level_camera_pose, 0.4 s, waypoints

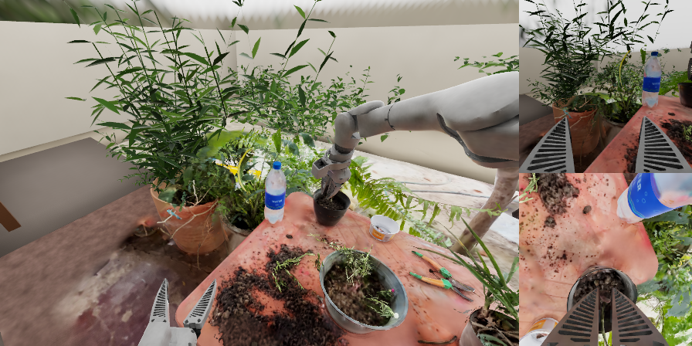R 271 527 666, 1 97 24, -39 -22 89, 19. L -184 548 309, 0 14 99, 100 0 0, 119. Base. Camera 685, 0 54 84, 100 0 0
R568632417501597524461478589019 L454637327500514599600500500119 B500500500

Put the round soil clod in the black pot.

R570633417502597525460478589017
